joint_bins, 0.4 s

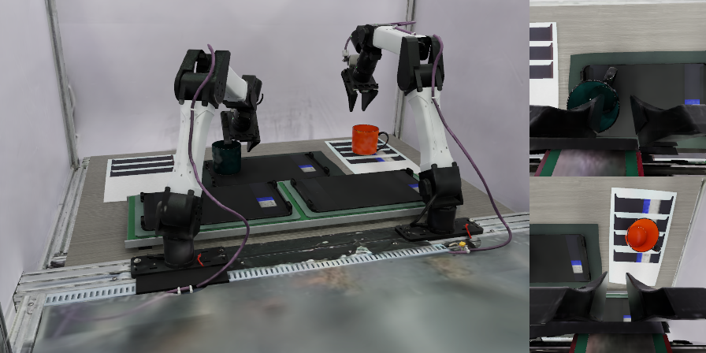R joints 1 121 125 -63 1 1, 496 -298 188, 52 1 -86, 0 -100 -1, 37. L joints -30 119 89 -15 -22 -20, 489 84 86, 76 0 -65, -1 -100 0, 51. Camera -914 343 565, 90 -22 -38, -24 -97 0

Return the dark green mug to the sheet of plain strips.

128 128 128 128 128 128 109 128 128 128 128 128 128 137
